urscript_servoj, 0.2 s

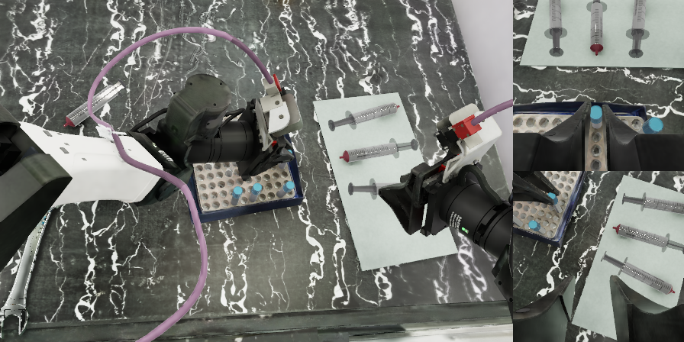R joints -7 48 34 -24 -33 -22, 262 -254 164, 73 46 -51, 53 -85 -1, 36. L joints -43 121 64 39 32 11, 342 -121 80, 24 -93 -26, -97 -25 -1, 14. Camera 23 15 703, 41 -13 -90, 1 -99 14
servoj([-0.1180, 0.8405, 0.6019, -0.4179, -0.5786, -0.3777]) # right
rq_move(154) # right
servoj([-0.7452, 2.1101, 1.1158, 0.6754, 0.5576, 0.1835]) # left
rq_move(217) # left

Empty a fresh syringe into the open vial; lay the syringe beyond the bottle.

servoj([-0.1156, 0.8379, 0.6022, -0.4044, -0.5532, -0.3641]) # right
rq_move(170) # left
